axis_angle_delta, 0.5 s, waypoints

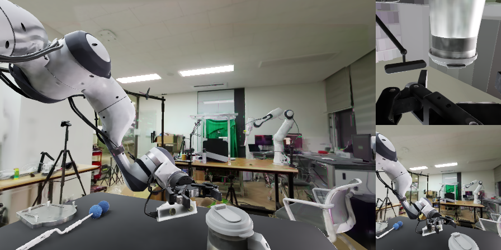R 455 -202 235, -64 -77 3, 77 -64 0, 87. Camera 83 -318 386, 91 41 9, 41 -91 1

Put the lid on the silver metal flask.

done
